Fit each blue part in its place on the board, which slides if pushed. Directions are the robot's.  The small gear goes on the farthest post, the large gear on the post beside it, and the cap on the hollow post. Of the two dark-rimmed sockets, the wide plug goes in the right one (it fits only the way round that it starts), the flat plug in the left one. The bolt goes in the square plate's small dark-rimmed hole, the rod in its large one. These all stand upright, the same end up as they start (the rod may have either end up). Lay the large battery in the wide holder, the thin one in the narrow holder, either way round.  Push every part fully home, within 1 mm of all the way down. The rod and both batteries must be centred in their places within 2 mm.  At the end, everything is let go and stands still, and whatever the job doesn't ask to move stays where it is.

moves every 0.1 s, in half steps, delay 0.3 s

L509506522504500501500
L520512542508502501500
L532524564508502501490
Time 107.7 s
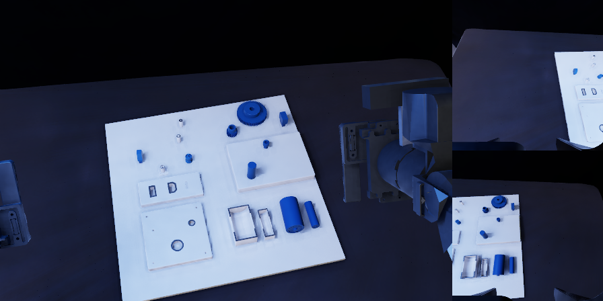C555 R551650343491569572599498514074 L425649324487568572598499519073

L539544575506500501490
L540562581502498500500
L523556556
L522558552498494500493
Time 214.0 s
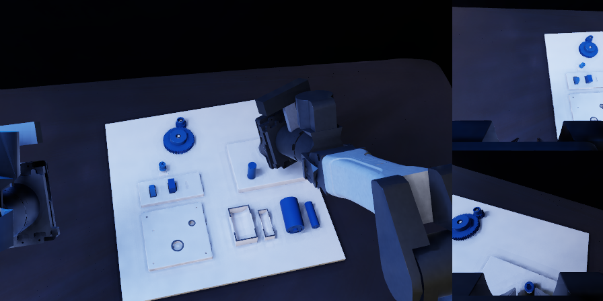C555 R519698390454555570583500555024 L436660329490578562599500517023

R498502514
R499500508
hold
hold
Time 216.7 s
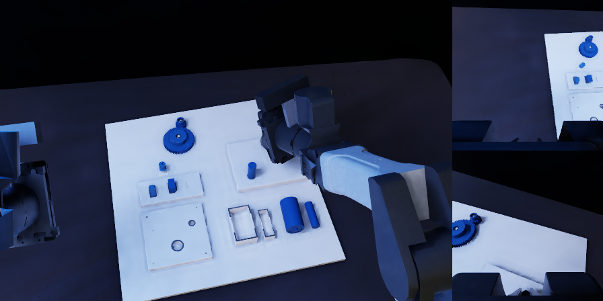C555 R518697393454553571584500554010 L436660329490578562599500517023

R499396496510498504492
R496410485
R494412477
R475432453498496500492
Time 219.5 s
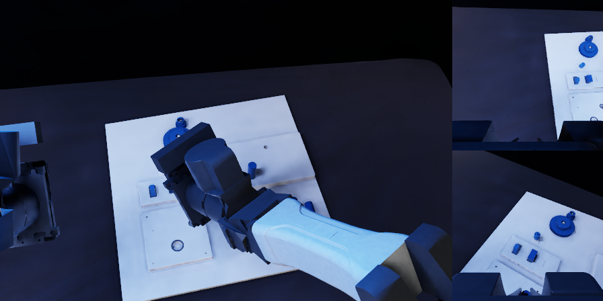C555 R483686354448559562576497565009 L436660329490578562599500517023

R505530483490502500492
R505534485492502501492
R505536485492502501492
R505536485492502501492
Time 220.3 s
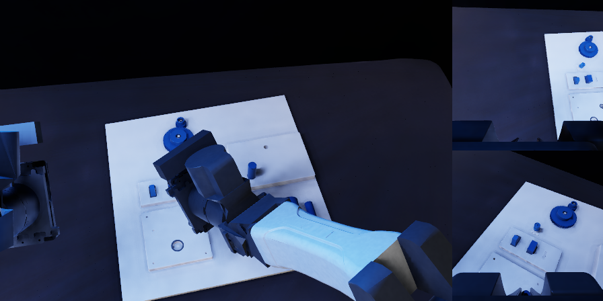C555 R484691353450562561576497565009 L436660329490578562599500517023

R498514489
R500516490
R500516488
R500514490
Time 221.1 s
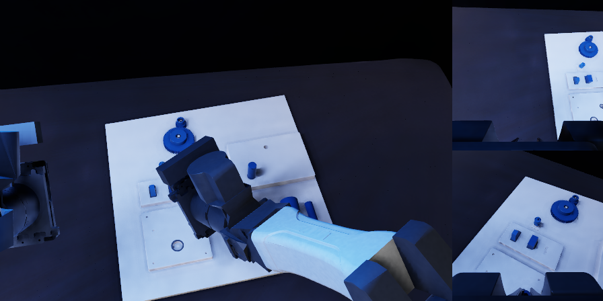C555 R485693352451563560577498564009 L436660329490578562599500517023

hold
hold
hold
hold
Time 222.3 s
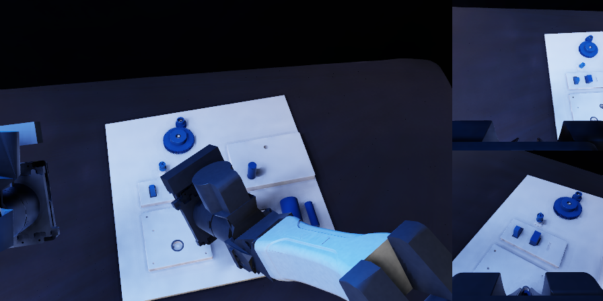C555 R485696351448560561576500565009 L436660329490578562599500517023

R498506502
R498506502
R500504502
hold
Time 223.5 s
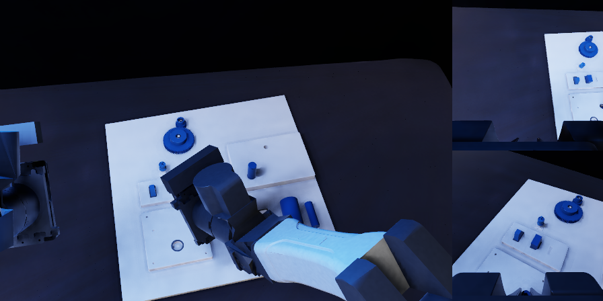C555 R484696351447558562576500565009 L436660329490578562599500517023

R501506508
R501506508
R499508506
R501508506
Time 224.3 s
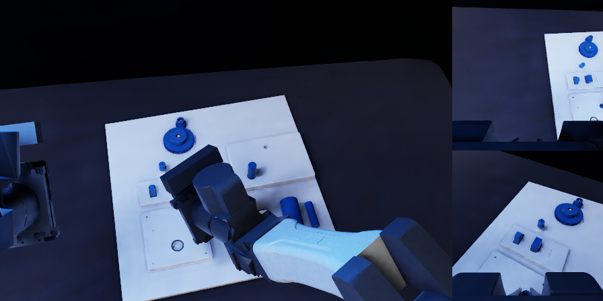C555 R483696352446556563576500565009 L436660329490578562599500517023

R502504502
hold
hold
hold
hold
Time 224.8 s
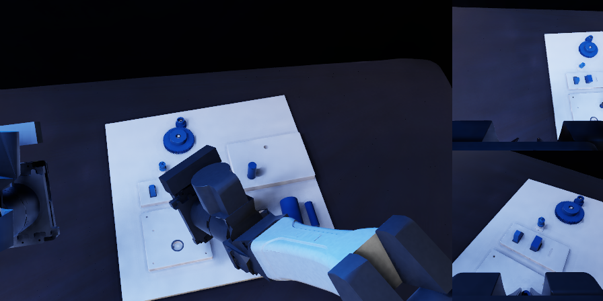C555 R483697352447558562576500565009 L436660329490578562599500517023

R501498494504500503492
R504498488505500505492
R506500491505500505492
R508500491509502508492
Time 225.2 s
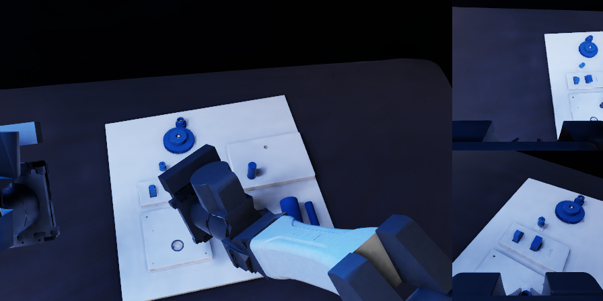C555 R483697353447558561576500565009 L436660329490578562599500517023

R508500491511502508492
R508502491509502508492
R507504493507502505492
R507506493
R507508493
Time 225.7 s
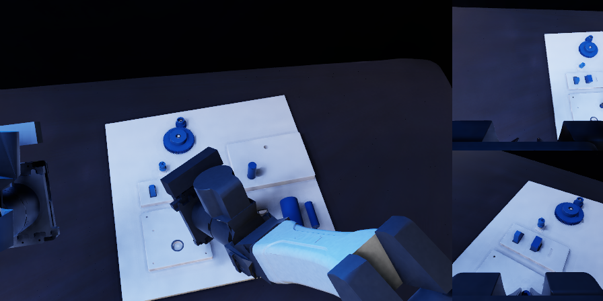C555 R483697352445555563576500565009 L436660329490578562599500517023

R507508493
R507508493
R507508493
R507508493
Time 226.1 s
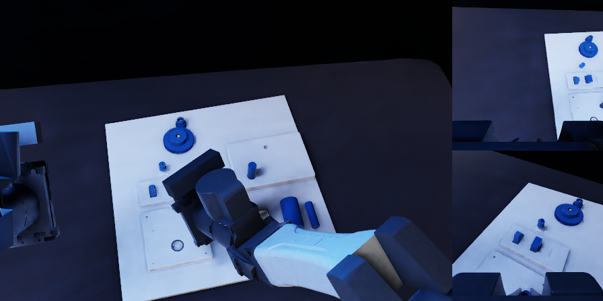C555 R483697352445554564576500565009 L436660329490578562599500517023

R507506493
R507506493
R507508493
R507506493
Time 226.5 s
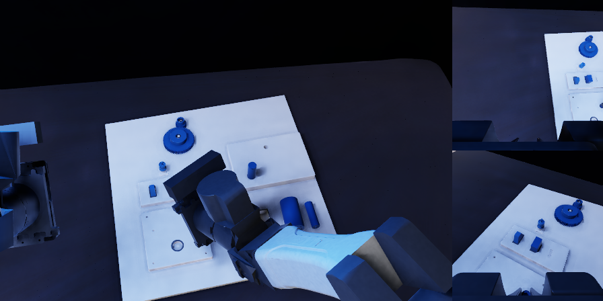C555 R483697352444553564576500566009 L436660329490578562599500517023

R507506493
R507506493
R507506493
R505506493
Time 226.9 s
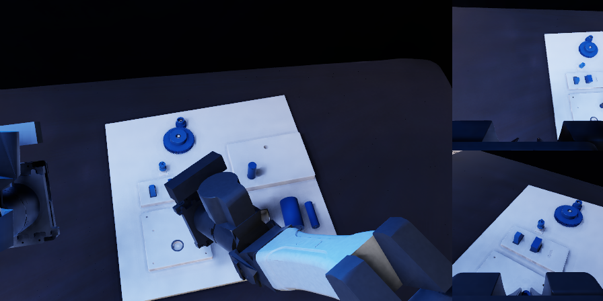C555 R483698352444551565576500566009 L436660329490578562599500517023

R505506493
R505506493
R505506493
R505506493
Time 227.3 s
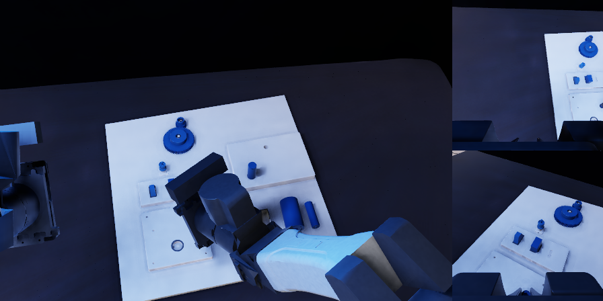C555 R483698352444551565576500565009 L436660329490578562599500517023

R505506493
R505506493
R505506495
R505506495
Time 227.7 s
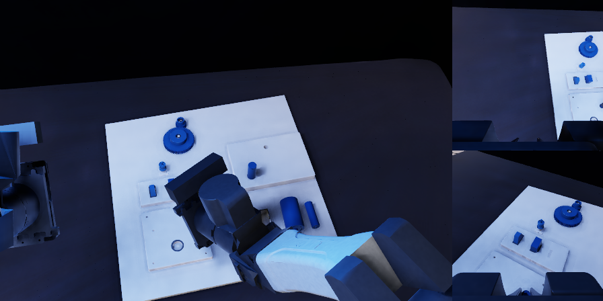C555 R484698352444551566576499565009 L436660329490578562599500517023

R505506495
R503506494
R503506496
R503506496
R503506496
R503504496
R503504496
R502504498
R500504498
hold
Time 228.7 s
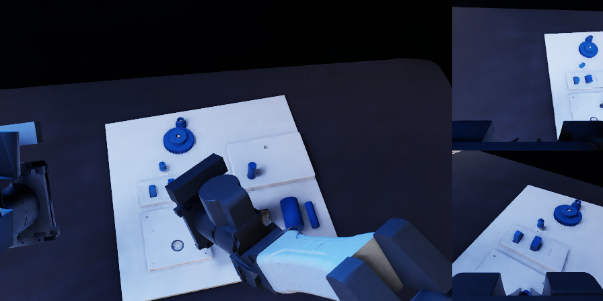C555 R484698352444551565576499565009 L436660329490578562599500517023

hold
R500498500
R500492500
R500492500498500500516
R500492500498500500516
R498492502500500500515
R485472518509500509500
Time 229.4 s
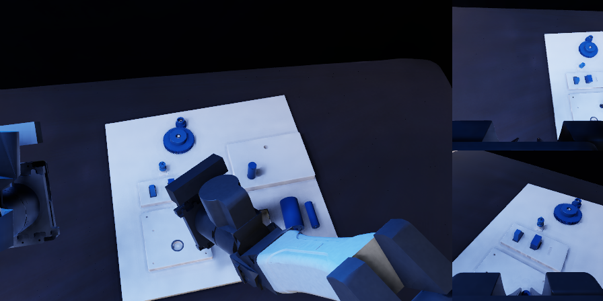C555 R484698351445552565576499565010 L436660329490578562599500517023

R487472520511500510500
R487472520511500510500
R487472520511500510500
R481432527516500513500
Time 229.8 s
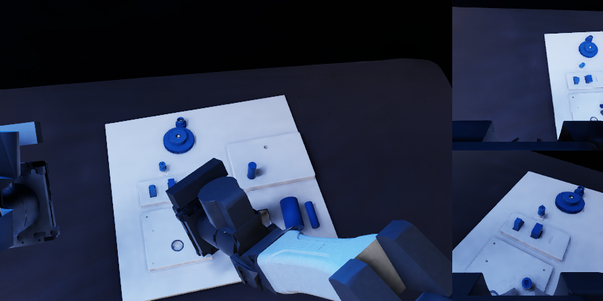C555 R486701349447558562576499565025 L436660329490578562599500517023

R476390535521500518500
R498368548520508517500
R518352566520514517500
R541376575516520513500
R563414575509524508500
R569448564502522502500
R572468558498522500505
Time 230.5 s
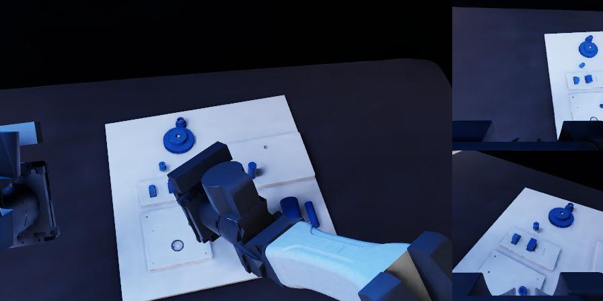C555 R487688352447553566578499563025 L436660329490578562599500517023

R569464560498522500505
R563460563502522502500
R555462572504520503500
R547470572504518503500
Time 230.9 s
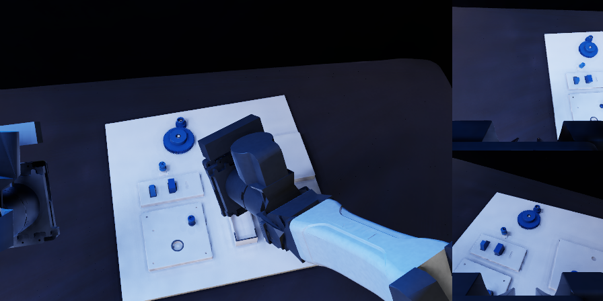C555 R500685360457557570585499553028 L436660329490578562599500517023

R537480571504516503500
R522506552502512500500
R511526532498506500500
R502530523
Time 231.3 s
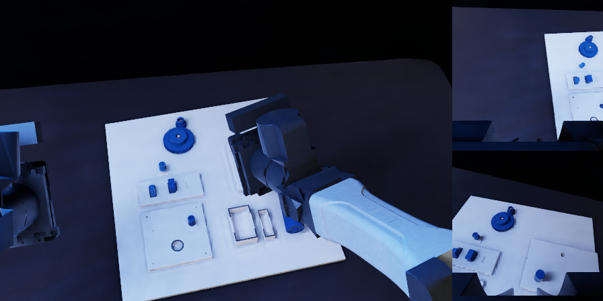C555 R510681368465559573590499544030 L436660329490578562599500517023

R500526522500504500500
R500520524
R502518525
R500518524506504503500
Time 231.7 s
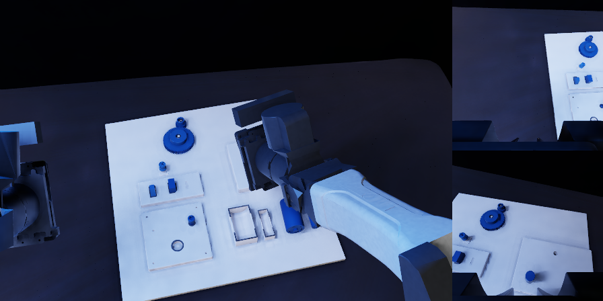C555 R513685369468562571591499542030 L436660329490578562599500517023

R500518524506504503500
R500520524506504503500
R500518524508504503500
R500514526508504503500
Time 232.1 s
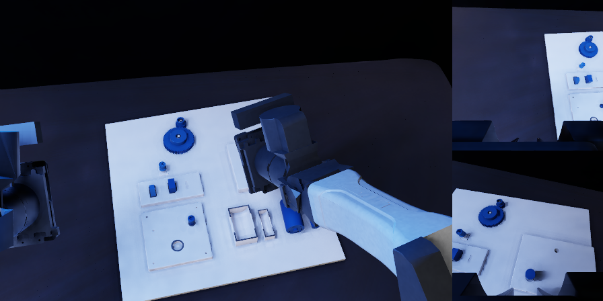C555 R513687369468564570591499542030 L436660329490578562599500517023

R500508526510504504500
R499502530511504506500
R497500530511504506500
R497500530511504506500
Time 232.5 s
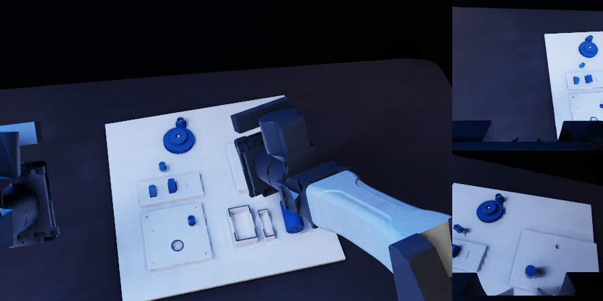C555 R513690369469565569591499542030 L436660329490578562599500517023

R498496528511504506500
R496490526511502506500
R495486521512502504500
R495486515510500504500
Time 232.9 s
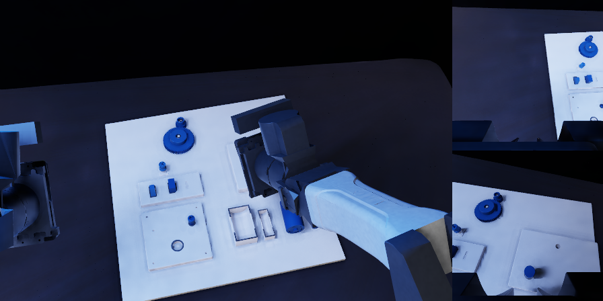C555 R513691369469565569591500541030 L436660329490578562599500517023

R496490510
R499498504
R500500498
R501502496
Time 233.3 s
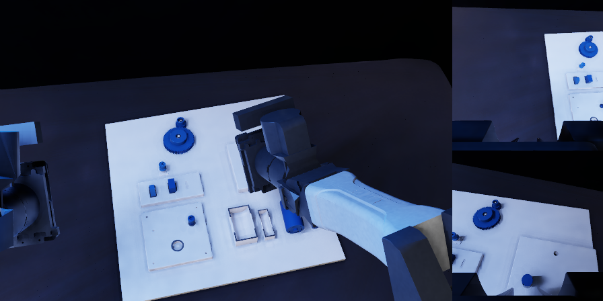C555 R513690372468561572592500540030 L436660329490578562599500517023

R501504496
R501504496
R502502498
R499514506
R498522512
R498524512
R497518516
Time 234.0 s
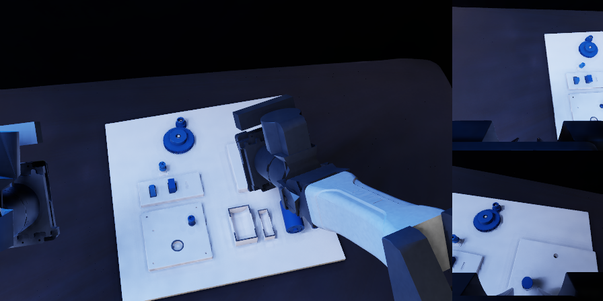C555 R513690373468561573592500540030 L436660329490578562599500517023

R495504519
R494500523506500501500
R494500523
R495496521
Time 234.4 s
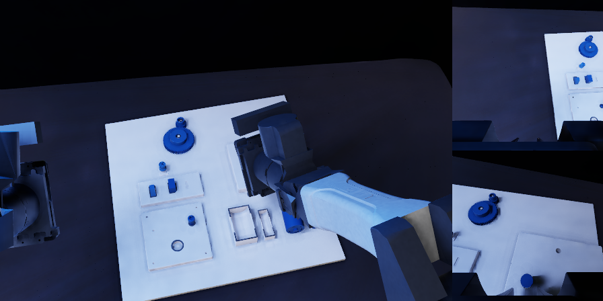C555 R513695373469563571592500540030 L436660329490578562599500517023

R494492523508500503500
R492490525508500503500
R492488525508500503500
R493488521508500503500
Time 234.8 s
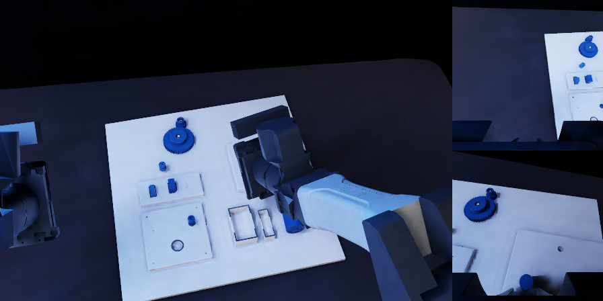C555 R513699373469564570592500540030 L436660329490578562599500517023

R493484521508500503500
R493484519506500503500
R495484517
R495484517
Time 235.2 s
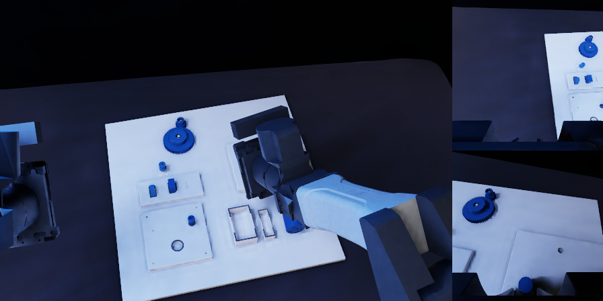C555 R513699374469563571592500540030 L436660329490578562599500517023

R495484517
R496486514
R497488508
R497492504
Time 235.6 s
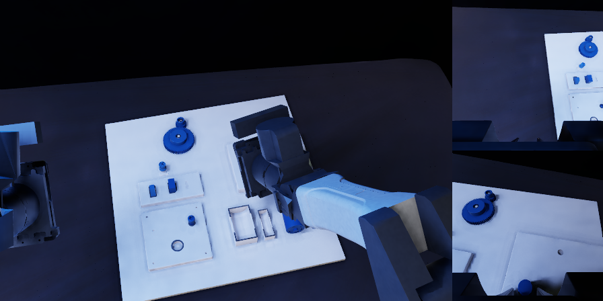C555 R512699375469563571592500540030 L436660329490578562599500517023

R498494502
R498496502
hold
hold
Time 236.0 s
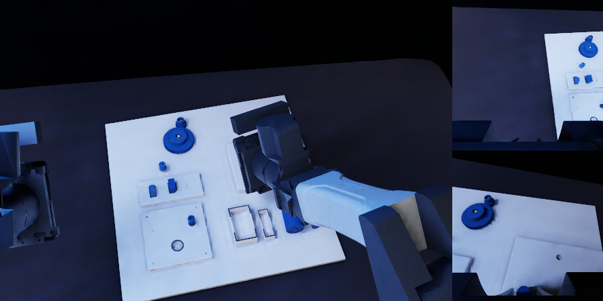C555 R512698376469562572592500540030 L436660329490578562599500517023

hold
R498498500500500500471
R500498498500500500471
R500498498500500498486
R500498500502500498488
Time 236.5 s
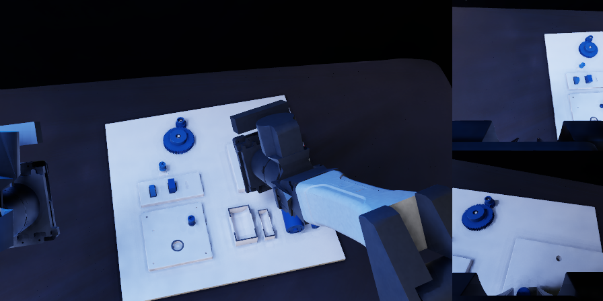C555 R512698376469562572592500540022 L436660329490578562599500517023

R502498500500500498488
R502500500500500498488
R500498500
R502500500
R502500500
hold
R497460508506500501490
R492422515512500504490
R494404515514500504490
R494388515515500506490
R485376506515498506490
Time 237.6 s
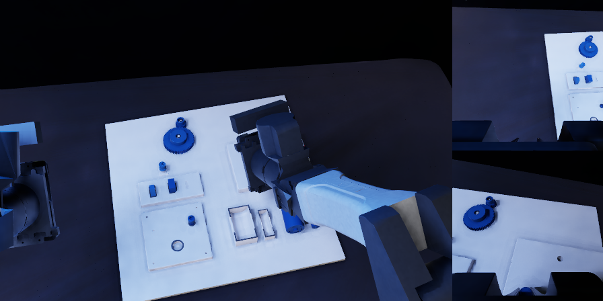C555 R512697376468562572592501540013 L436660329490578562599500517023

R477378492513494506490
R467424456502488500490
R453474424491482494490
R443510404483476491490
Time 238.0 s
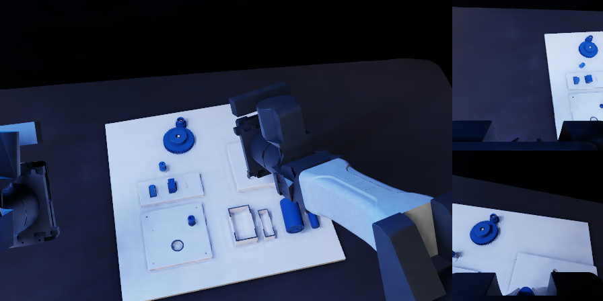C555 R510685380467557575592500540013 L436660329490578562599500517023

R462522419483482491490
R469522418483482491490
R469522414485482490490
R459520402485478490490
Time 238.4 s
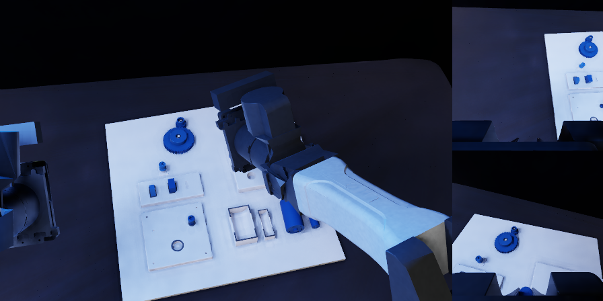C555 R501677374461555574588500547013 L436660329490578562599500517023

R463516413487480492490
R463512417489480492490
R464508421491480492490
R455506414491478492490
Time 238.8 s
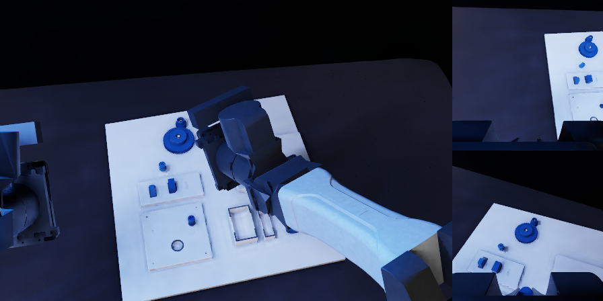C555 R494678365456558568584500554013 L436660329490578562599500517023

R466508424491482492490
R461510427493480495490
R458510433493482495490
R454510434495482495490
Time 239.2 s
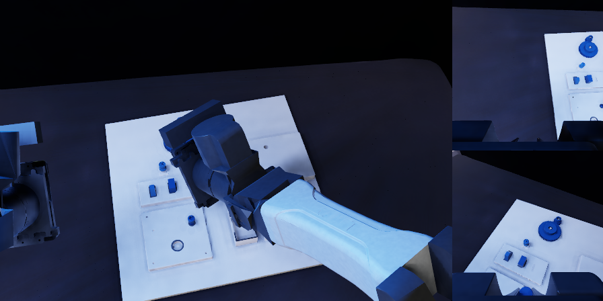C555 R486678358451559564579500561013 L436660329490578562599500517023

R474532435489484490490
R498550447486490488490
R520556463484496485490
R530568462480498483490
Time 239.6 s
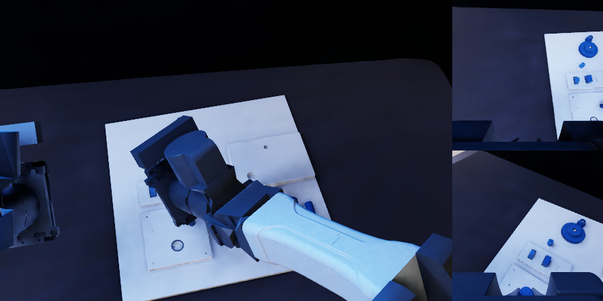C555 R476678349445560558572499569013 L436660329490578562599500517023

R533578459479498480490
R535582457479498480490
R535582459479498480490
R533578461479498480490
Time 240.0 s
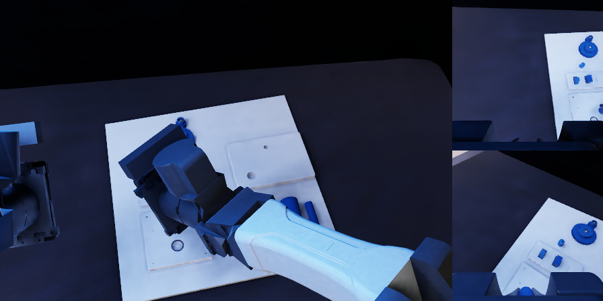C555 R474679346444561556570499571013 L436660329490578562599500517023

R530572464480498483490
R528568466482498485490
R527568468484498485490
R525564470484498487490
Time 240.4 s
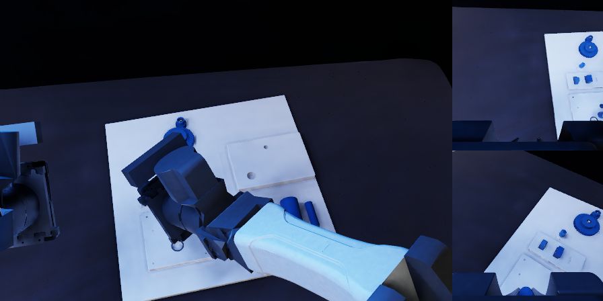C555 R475683344446564554570499571013 L436660329490578562599500517023

R523560473486498488490
R520556475487498490490
R518552475487498490490
R518548475489498490490
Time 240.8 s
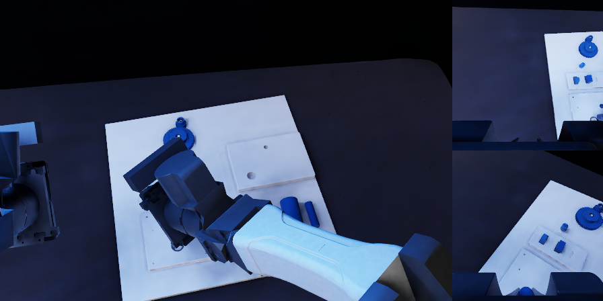C555 R476686343447567553570499571013 L436660329490578562599500517023

R518544477489498492490
R518542479489498492490
R518542479491498492490
R516540478491498492490
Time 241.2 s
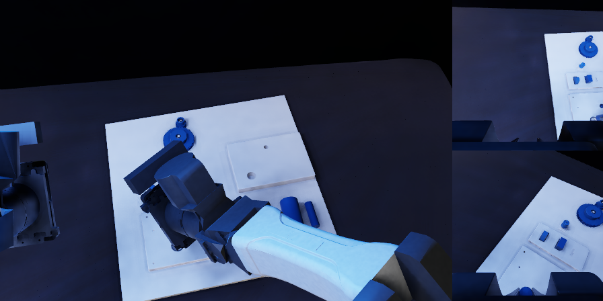C555 R477688343448568552570499571013 L436660329490578562599500517023

R513536480491498492490
R508520491494498497490
R503506494
R501502496
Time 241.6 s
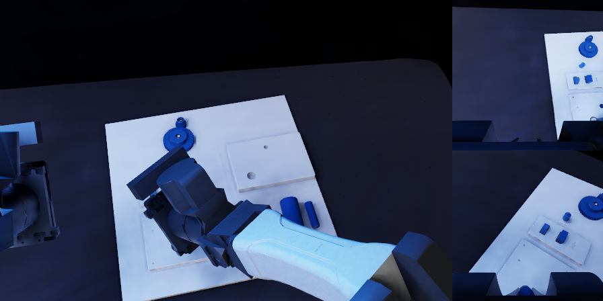C555 R478691341450570550570499571013 L436660329490578562599500517023

R499500496
hold
hold
hold
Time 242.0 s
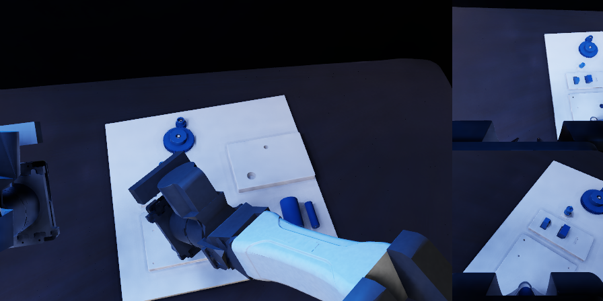C555 R479693340451572549570499571013 L436660329490578562599500517023

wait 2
R499504496502498502490
R501508496505498505490
R498508498505498505490
R493496507507500507490
R493496507505500505490
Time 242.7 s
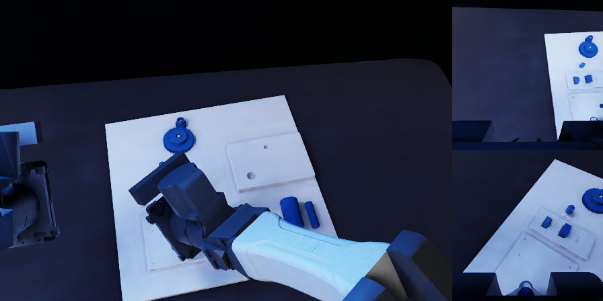C555 R480695339451572548570500572013 L436660329490578562599500517023

R495498507505500505490
R495500505
R495502505
R495502503
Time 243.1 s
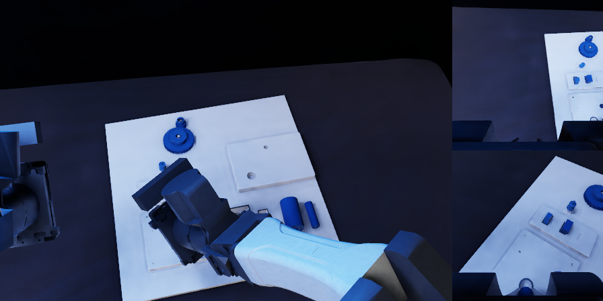C555 R480696339450571549570500572013 L436660329490578562599500517023

R497500504
hold
hold
hold
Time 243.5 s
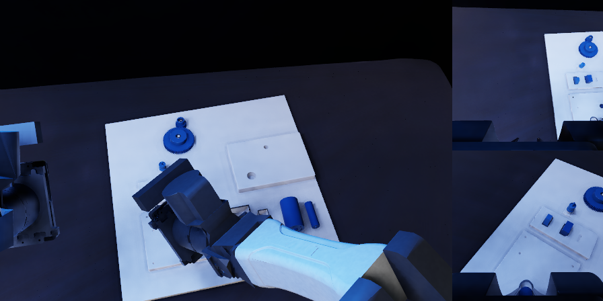C555 R479696339449570550570500572013 L436660329490578562599500517023

R499502504
R501504506
R499504508
R497504508
